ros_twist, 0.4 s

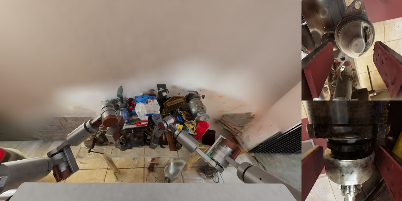R 457 -2 24, 6 23 -97, 97 -23 0, 53. L 421 225 194, 0 -1 -100, -98 20 0, 41. Base. Camera 61 0 881, 73 1 -68, 1 -100 -1

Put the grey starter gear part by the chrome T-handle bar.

right_twist: {linear: {x: -0.003, y: 0.001, z: 0.006}, angular: {x: -0.01, y: 0.00, z: 0.03}}
right_gripper: {position: 0.024}
left_twist: {linear: {x: 0.000, y: 0.000, z: 0.000}, angular: {x: 0.00, y: 0.00, z: 0.00}}
left_gripper: {position: 0.042}
cmd_vel: {linear: {x: 0.000, y: 0.000}, angular: {z: 0.000}}
